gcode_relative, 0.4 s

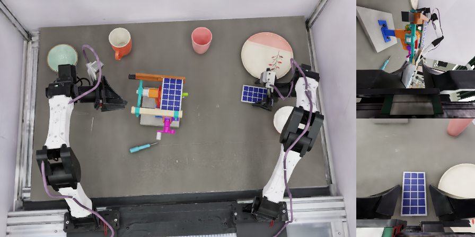R 452 -336 23, 20 87 -46, 98 -21 2, 85. L 377 161 215, 9 -94 -33, 0 -33 94, 40. Camera -14 -11 1441, 26 -1 -97, -5 -100 0

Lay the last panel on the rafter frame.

T1 G91 G1 X0.9 Y-1.2 Z0.4 A0.0 B0.0 C-0.4 S82.1
T2 G91 G1 X0.1 Y0.1 Z-0.3 A0.2 B0.0 C0.0 S40.5
